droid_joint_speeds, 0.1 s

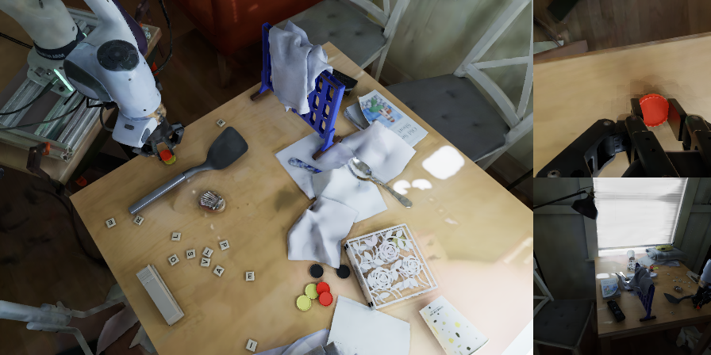R joints -45 14 14 -157 -22 169 36, 337 -167 25, -2 0 -100, 70 71 -2, 31. Camera 738 -534 820, -14 43 -89, 95 30 0

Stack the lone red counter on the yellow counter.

[0.03, 0.02, -0.03, 0.01, -0.02, 0.02, 0.02, 1.00]
